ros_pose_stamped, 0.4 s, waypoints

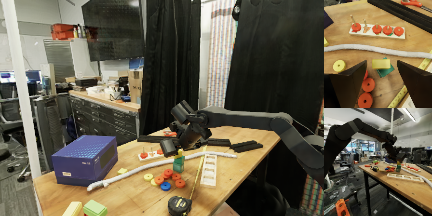R 559 -7 91, 62 -19 -76, -30 -95 0, 56. Camera 142 470 439, 70 -66 -25, -69 -72 -4
pose: {position: {x: 0.5589, y: -0.0067, z: 0.0908}, orientation: {x: 0.927, y: -0.142, z: 0.345, w: 0.050}}
gripper: {position: 0.0561}

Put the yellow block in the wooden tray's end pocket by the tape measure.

pose: {position: {x: 0.5623, y: -0.0063, z: 0.0879}, orientation: {x: 0.928, y: -0.138, z: 0.344, w: 0.047}}
gripper: {position: 0.0219}
